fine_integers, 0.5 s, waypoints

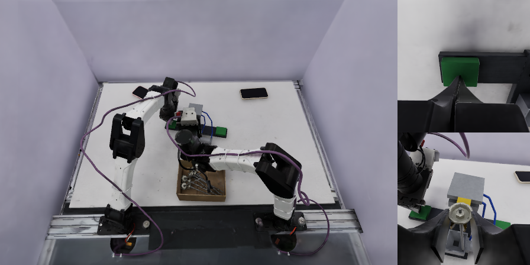R 361 37 200, 100 -4 -7, -3 -100 9, 30. L 467 145 42, 30 -6 -95, -18 -98 0, 0. Camera -158 15 926, 53 -1 -85, -2 -100 0
36116,3692,19960,22406,567,20815,3035,46676,14484,4202,30596,-2818,4797,0

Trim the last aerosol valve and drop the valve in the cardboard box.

30887,4798,26191,24717,5893,19257,16,46601,16115,6904,30663,-2828,4584,2225
